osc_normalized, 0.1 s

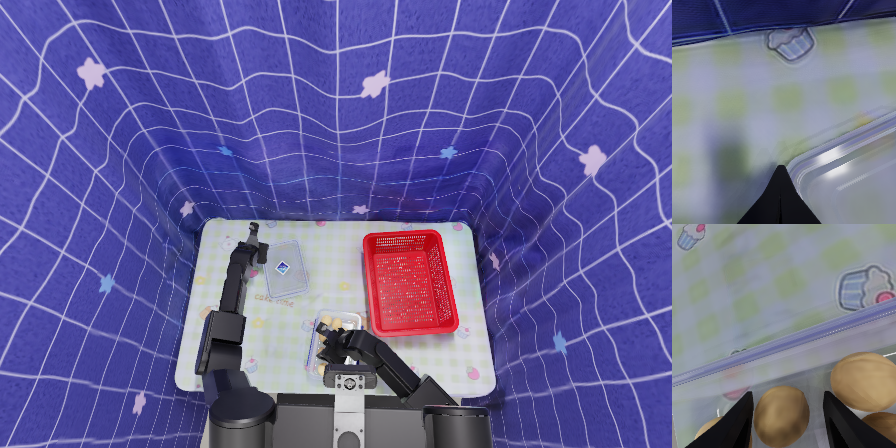R 229 81 30, 1 66 -75, 88 -37 -31, 45. L 579 324 29, 58 -8 -81, -14 -99 0, 0. Camera 21 8 1299, 46 3 -89, 3 -100 -2

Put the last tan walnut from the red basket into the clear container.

[-0.017, 0.008, 0.096, 0.005, -0.008, 0.003, 0.08, -0.011, 0.029, 0.053, 0.011, 0.006, -0.006, 1.00]
